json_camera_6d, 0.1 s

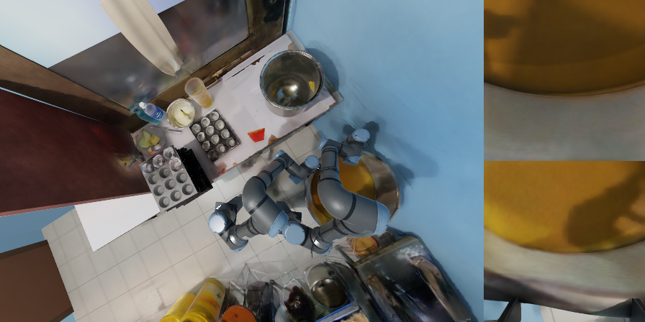R 685 -70 1219, 16 22 96, -96 24 11, 88. L 501 68 1265, 34 21 92, -50 86 -1, 87. Camera 1956, -13 -8 -99
{"right": {"position": [0.685, -0.070, 1.219], "rotation": [0.209, 0.945, -0.250, -0.964, 0.242, 0.109], "gripper": 0.088}, "left": {"position": [0.501, 0.068, 1.265], "rotation": [0.796, 0.458, -0.395, -0.504, 0.864, -0.014], "gripper": 0.087}}

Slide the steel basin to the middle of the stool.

{"right": {"position": [0.685, -0.071, 1.215], "rotation": [0.207, 0.946, -0.249, -0.964, 0.240, 0.110], "gripper": 0.088}, "left": {"position": [0.509, 0.070, 1.259], "rotation": [0.785, 0.463, -0.411, -0.510, 0.860, -0.005], "gripper": 0.088}}
